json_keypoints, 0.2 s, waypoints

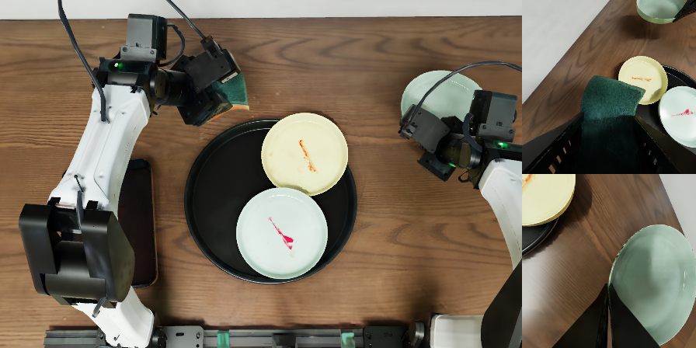R 371 -277 114, 50 14 -85, 75 -56 35, 3. L 434 116 196, 33 -60 -73, -89 -45 -4, 53. Camera 29 38 894, 34 1 -94, 0 -100 -1
{"right": {"points": [311.3, -294.2, 216.1, 362.5, -270.9, 109.5, 380.0, -283.7, 117.6]}, "left": {"points": [394.7, 187.8, 284.2, 402.0, 100.1, 195.0, 466.9, 132.7, 197.8]}}

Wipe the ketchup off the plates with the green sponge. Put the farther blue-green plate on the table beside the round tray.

{"right": {"points": [318.4, -328.9, 187.4, 371.0, -317.0, 79.8, 383.6, -331.1, 86.2]}, "left": {"points": [394.9, 188.0, 284.2, 419.6, 109.0, 195.8, 449.3, 123.8, 197.0]}}
